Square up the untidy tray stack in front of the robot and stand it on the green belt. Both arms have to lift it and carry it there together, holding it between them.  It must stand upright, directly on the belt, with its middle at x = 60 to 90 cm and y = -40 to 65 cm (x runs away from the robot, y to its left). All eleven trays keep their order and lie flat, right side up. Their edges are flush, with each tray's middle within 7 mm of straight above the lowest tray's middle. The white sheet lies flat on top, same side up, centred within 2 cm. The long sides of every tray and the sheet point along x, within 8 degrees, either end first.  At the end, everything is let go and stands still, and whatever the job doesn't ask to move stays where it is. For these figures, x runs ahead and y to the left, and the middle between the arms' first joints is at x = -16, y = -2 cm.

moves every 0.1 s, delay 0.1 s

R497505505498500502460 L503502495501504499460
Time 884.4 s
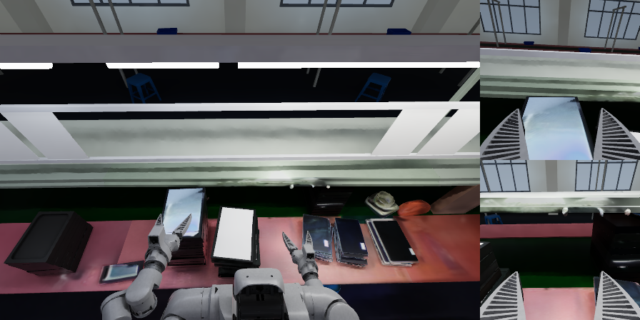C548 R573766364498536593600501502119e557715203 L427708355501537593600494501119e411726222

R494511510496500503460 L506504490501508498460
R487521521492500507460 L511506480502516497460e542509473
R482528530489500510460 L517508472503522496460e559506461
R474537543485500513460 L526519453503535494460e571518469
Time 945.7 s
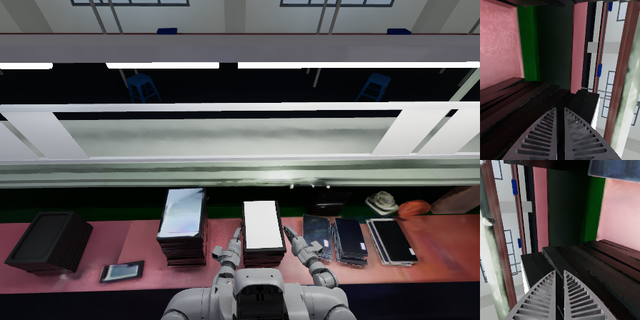C548 R563782376471543585503590456009e584736218 L498780370520543588497411545009e446742219

hold
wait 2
R500506500499500500500 L500506500
R500512501498501500500 L500512500499500500500
R498524501496501500500 L501524500497500501500
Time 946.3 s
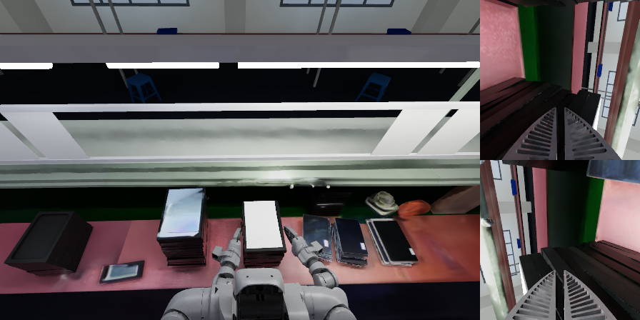C548 R564783376471544585504589455009e583737219 L498782370520544588497411545009e446742219

R499533501495501500500 L501532502496499501500
R500542501494501500500 L500541503494498501500
R499548501493501500500 L498545504494498500500
R499550502493501499500 L498548504494498500500
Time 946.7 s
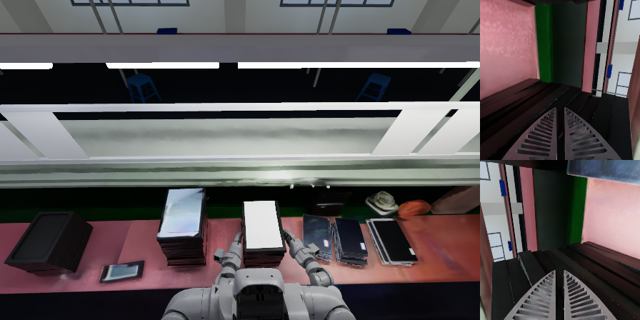C548 R563798376472551582504586448009e583740222 L499797369519550584497414552009e448744222

R500549502493501499500 L499548504494498501500
R500549502493501499500 L499547505493498501500
R500549502493501499500 L498546505493498501500
R500549503493501500500 L499546505494498501500
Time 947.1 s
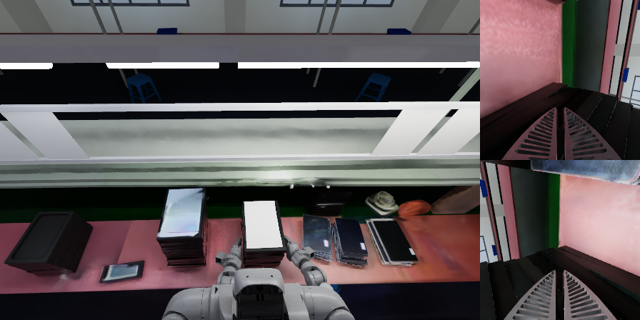C548 R563818376474559576504580440009e581745228 L499816370518559579497420560009e450749227

R500549503492501500500 L499547504494498501500
R500542502493501499500 L499541505495498500500
R500534503495501499500 L499533506496498500500
R498527502 L500525505
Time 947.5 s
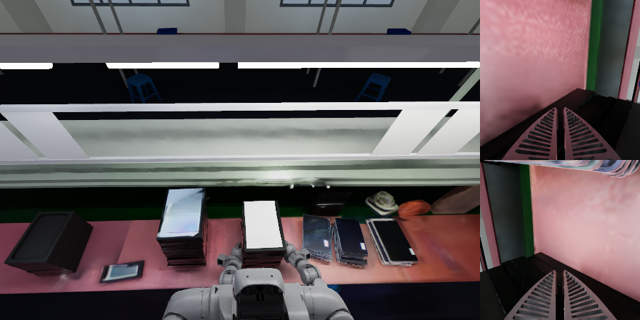C548 R563836376476567570505573432009e580750235 L499835370516566574497426567009e452753234

R497521502 L501519505
R495516501500499502500 L503515504500500499500
R492513501 L504511504
R487506501500498502500 L509505504500501499500
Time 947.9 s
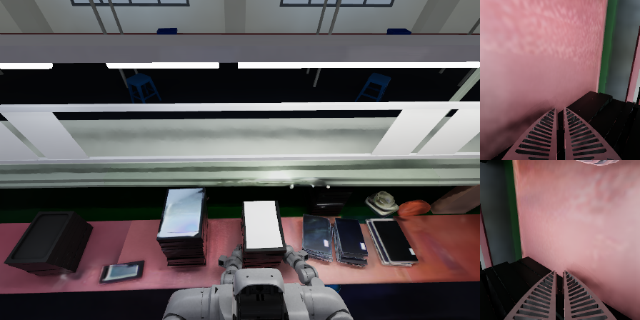C548 R563845376475568569504572431009e579752238 L500843370516567573496427568009e453755237

R484501501500498502500 L513500504501502498500
R485499500500498502500 L515498503501502498500
R483500499500498503500 L516498503501502498500
R483497499500498503500 L515495502500502498500
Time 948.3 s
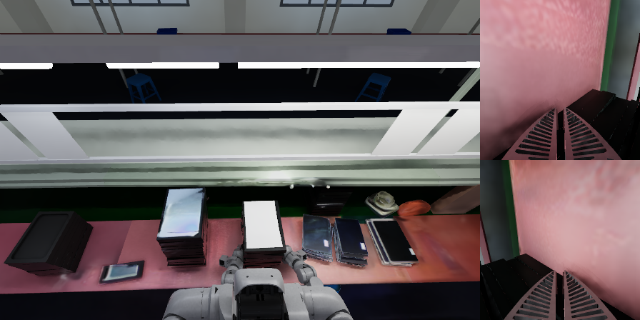C548 R561846377474568569504572431009e579753239 L502844371517567572496427568009e453755239

R484493499500498502500 L514491502500502498500
R484487498500498502500 L514486501501502498500
R484483498501498503500 L514481501501502498500
R484485497501497503500 L514483500501503498500
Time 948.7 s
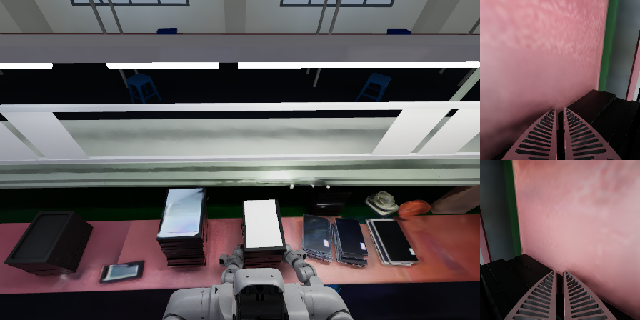C548 R561844377475568568505572430009e579753239 L502842371517567572496427568009e453755239

R484488497500498503500 L514486500501503499500e497500500
R484492497500498503500 L514492499
R484494498501498503500 L514494499
R484495498501498503500 L514495499
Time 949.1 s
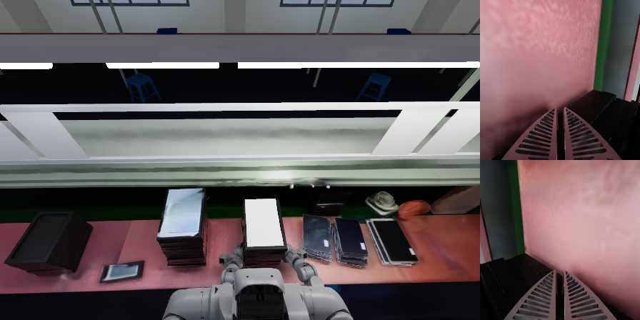C548 R561841377475569568505571430009e579752238 L502839371517567572496427568009e452755238

R484495499501498503500 L514495499
R484495499501498503500 L514496499
R484495499501498503500 L514496499
R484495499501497503500 L514496499
R484496499501497503500 L514496499
R484496498501498503500 L514496499
R484495498500498503500 L514496499
